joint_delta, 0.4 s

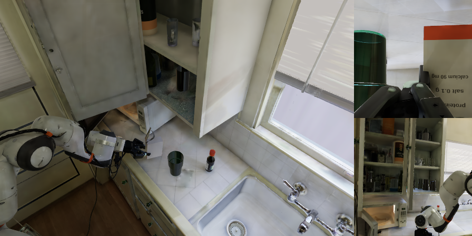R joints 19 31 -15 -112 -92 141 135, 705 -52 90, 57 -64 -52, 75 66 0, 41. Camera 107 -622 1098, 63 39 -68, 53 -85 0

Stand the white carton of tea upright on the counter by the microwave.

R515567491546462459565461
